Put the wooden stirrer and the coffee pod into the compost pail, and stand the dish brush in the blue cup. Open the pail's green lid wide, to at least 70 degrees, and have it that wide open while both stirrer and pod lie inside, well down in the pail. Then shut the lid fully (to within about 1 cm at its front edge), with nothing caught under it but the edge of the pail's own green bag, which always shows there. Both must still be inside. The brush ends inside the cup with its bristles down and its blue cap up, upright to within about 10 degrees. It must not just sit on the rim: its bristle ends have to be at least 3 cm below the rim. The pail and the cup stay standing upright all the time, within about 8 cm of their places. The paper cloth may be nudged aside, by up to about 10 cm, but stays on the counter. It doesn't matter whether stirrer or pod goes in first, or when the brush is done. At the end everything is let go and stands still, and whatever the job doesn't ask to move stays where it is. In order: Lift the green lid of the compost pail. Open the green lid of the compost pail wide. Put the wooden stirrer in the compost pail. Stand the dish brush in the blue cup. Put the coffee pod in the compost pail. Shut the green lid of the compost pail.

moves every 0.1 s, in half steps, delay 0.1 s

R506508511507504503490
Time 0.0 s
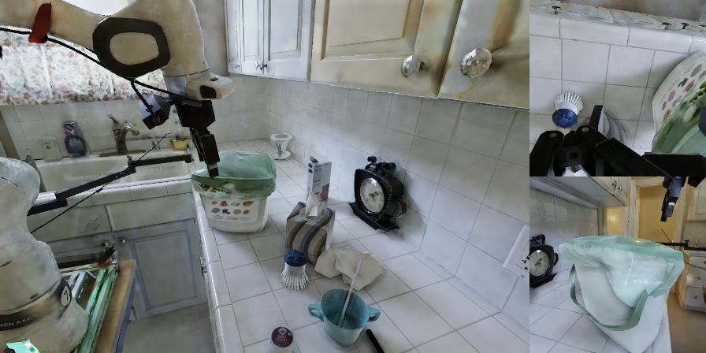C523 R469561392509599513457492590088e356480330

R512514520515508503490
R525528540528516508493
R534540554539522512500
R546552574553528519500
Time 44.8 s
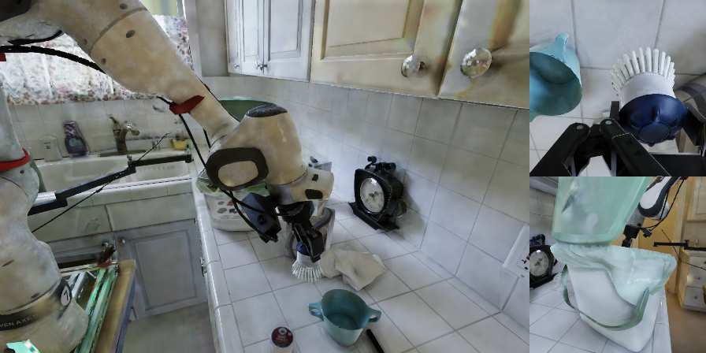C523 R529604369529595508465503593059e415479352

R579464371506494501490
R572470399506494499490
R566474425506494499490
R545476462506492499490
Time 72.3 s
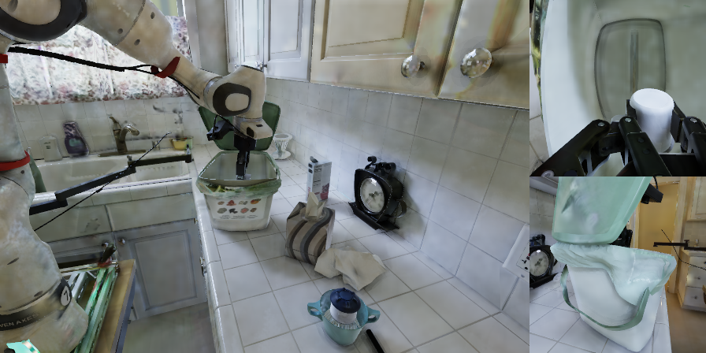C523 R482594448486599508508493599033e412481365

R507636525
R509614523
R508588519
R510572516
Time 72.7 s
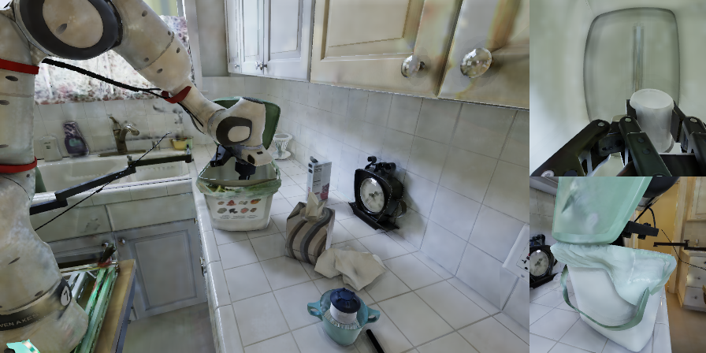C523 R481614450486599508507493600033e420486371

R509546514
R509528512
R510514510500498502521
R510508508500498502521
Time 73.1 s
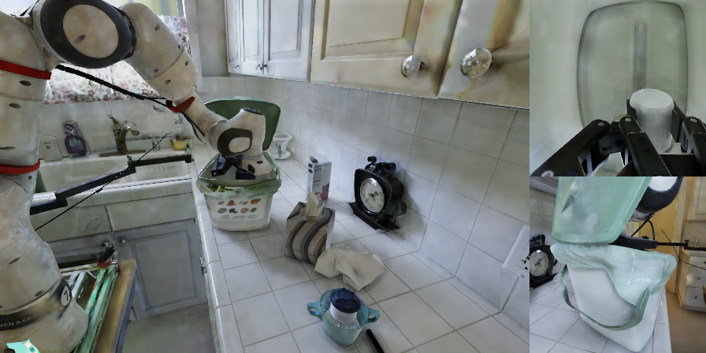C523 R481620451486599508507493600033e423489373

R510508508500498502521
R510508508500500502514
R509508506
R507506505
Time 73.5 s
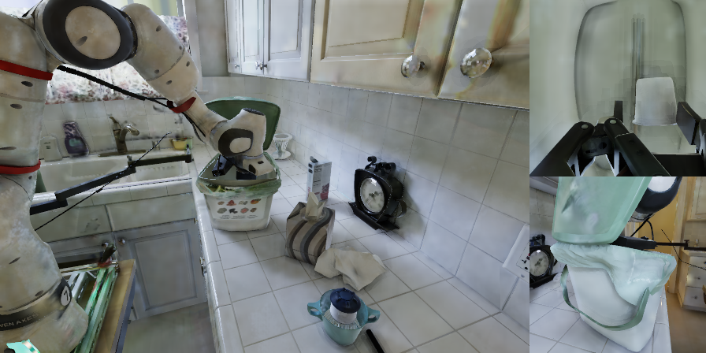C523 R482621452486599508506493600054e423489374

R502504502
hold
R498498498
R495496497
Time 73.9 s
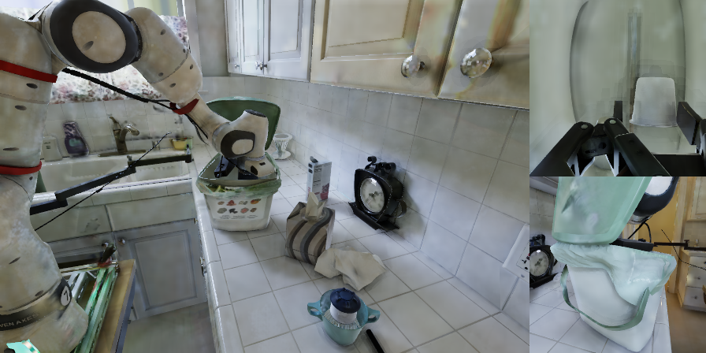C523 R483622453485599508506493600054e425491375

R495496497
R495496497
R498496498
R498496498
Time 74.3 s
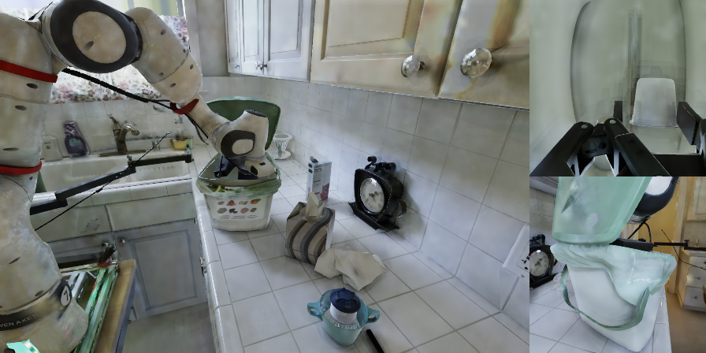C523 R483622452485599508506493600054e425491375

R498496498
R498496498
R498496498
R498496498
R498496498
R498496498
R498496498
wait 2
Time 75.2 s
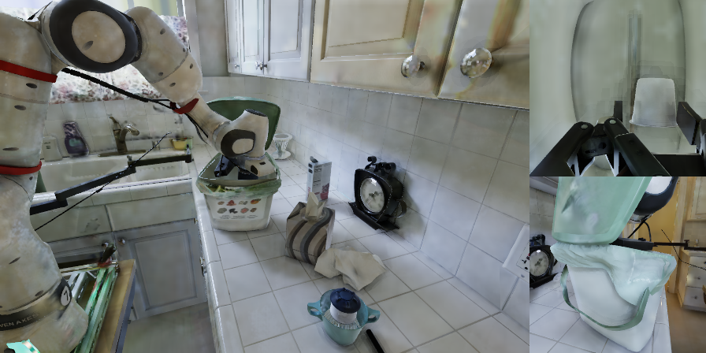C523 R483621452485599508506493600054e425490374

hold
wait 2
R497470495
R498438490
R499386484
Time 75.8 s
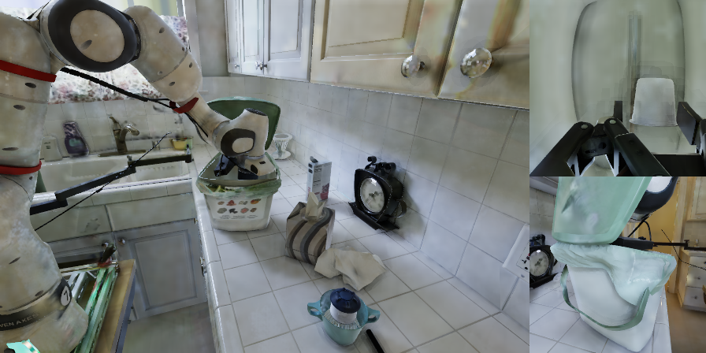C523 R482620452485599508506493600054e423489374

R500346480
R501320475
R500310473
R501318475507484492460
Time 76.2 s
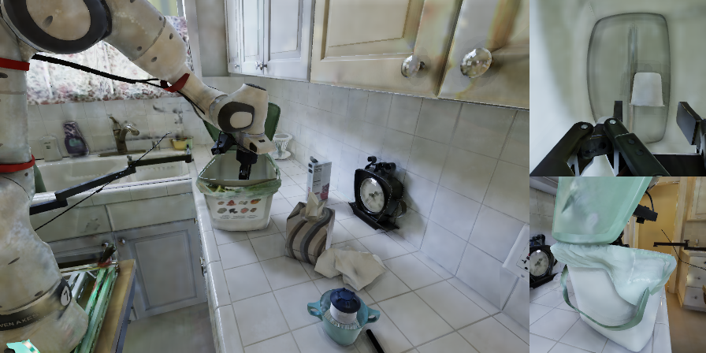C523 R482599450485599507506494600054e415483368

R503330477510468488460
R504360479515446483460
R504384481518432478460
R505410485521422475470
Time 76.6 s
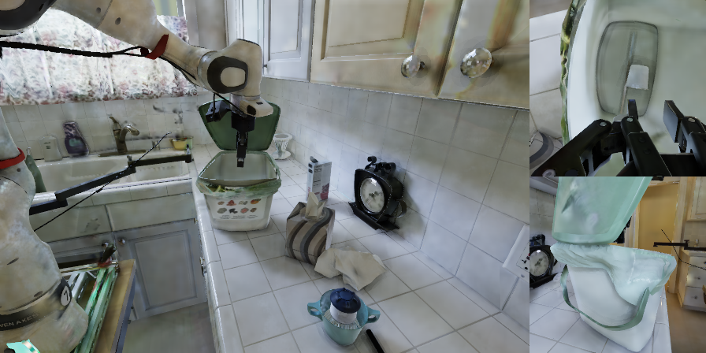C523 R482574446490599510489489599025e403477360

R503426485521416473479
R502434481520414471490
R503436483522414469500
R505434485524416466500
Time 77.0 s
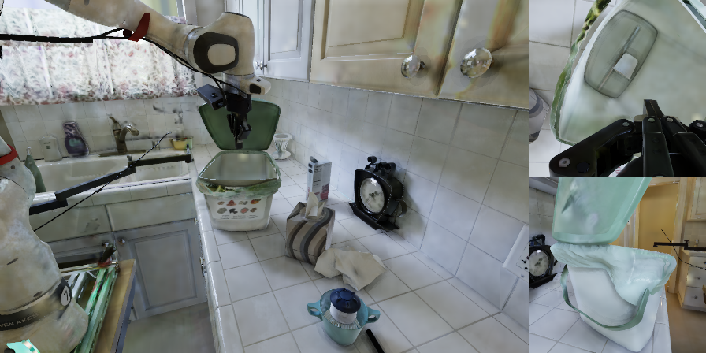C523 R481560445496598517448484584000e395475354

R507432486525416466500
R506430489525416466500
R506430491527414466500
R506418499529416465500
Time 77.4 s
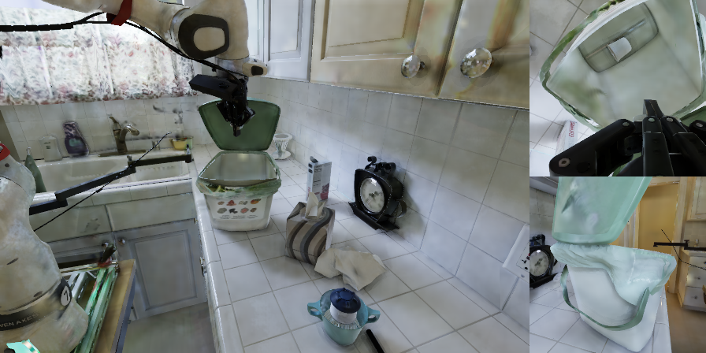C523 R481549442500596528415485551000e388474349

R506410507531416465500
R504386528532432469500
R504366548535446474500
R506358574533466483500
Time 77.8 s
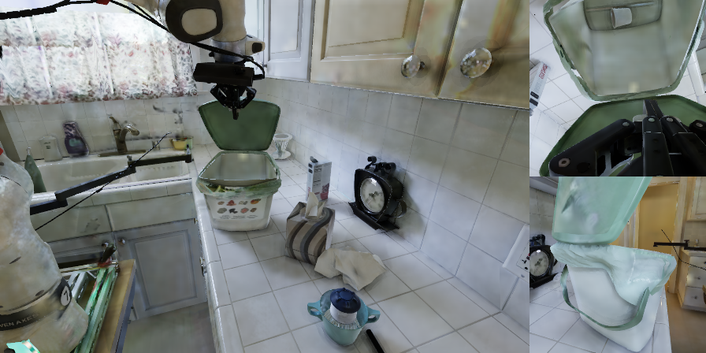C523 R481535443501590543401495513000e383474344

R510360594530480489500
R516398613519490494500
R521434628512494497500
R528468641
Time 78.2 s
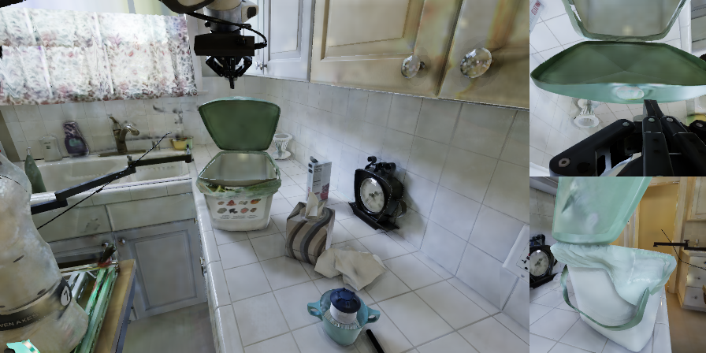C523 R478515454501583556400501501000e384474343

R533484653
R536510640
R538530621
R540560583500506498500
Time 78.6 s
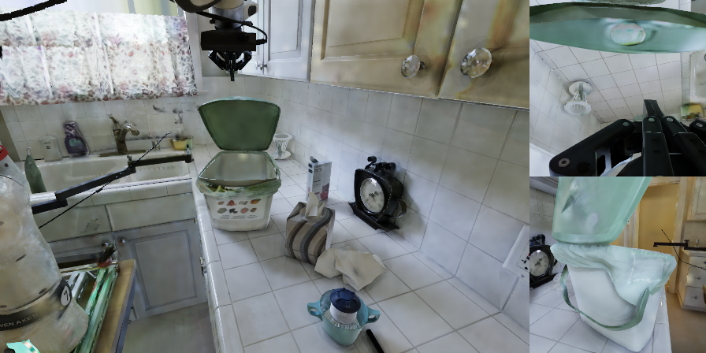C523 R477512470498582558400499498000e391474350

R538580555500508498500
R536584533499508496500
R529586522499506496500
R522562516501504496500
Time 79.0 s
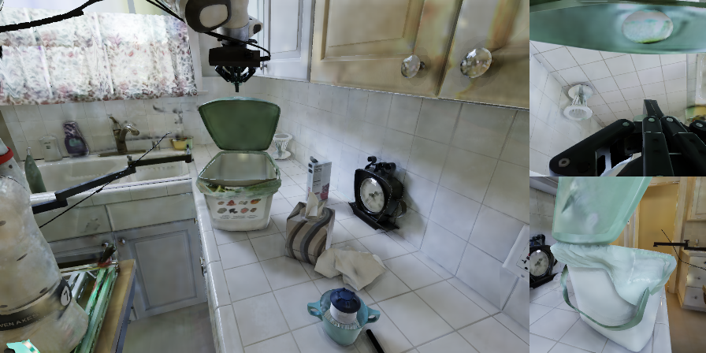C523 R479522477498582557400498499000e396475355

R517538515501504496500
R516530486503504495500
R516532460503502495500
R514546419503502495500
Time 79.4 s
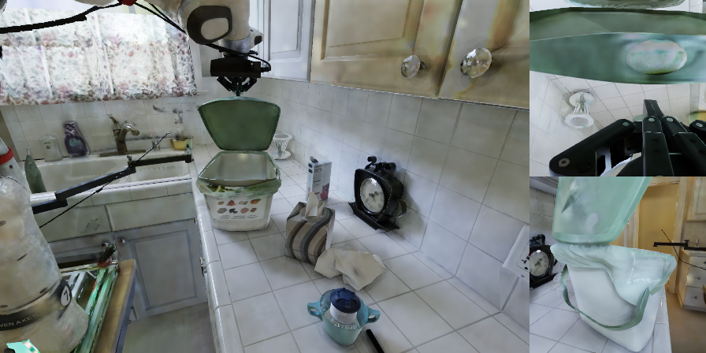C523 R480529477498583556400498500000e396475355

R515556386503502495500
R513568368503504493500
R510578363503504493500
R505592368503504493500
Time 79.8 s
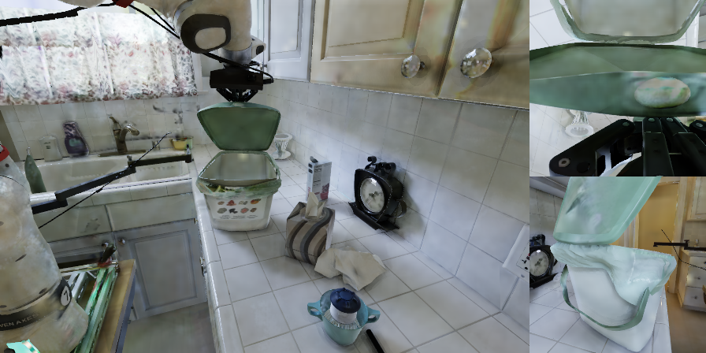C523 R481536462497583556400497500000e391474349

R504600374503504493500
R504614393503504493500
R505624407503504493500
R505628429501504494500
